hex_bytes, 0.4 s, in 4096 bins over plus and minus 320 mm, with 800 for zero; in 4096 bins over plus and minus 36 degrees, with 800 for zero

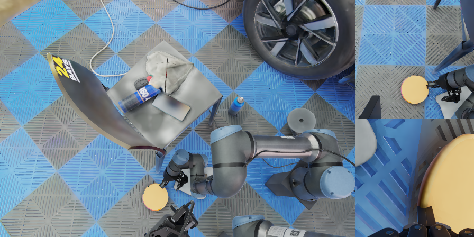R -86 1339 8, -34 82 -46, -49 -58 -66, 1. L -45 627 -86, -36 87 33, 70 2 72, 88. Camera 1383, 0 95 30, 100 0 0

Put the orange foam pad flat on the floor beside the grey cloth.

7FF7FC7FE7FE800805A2F800800800800800800000
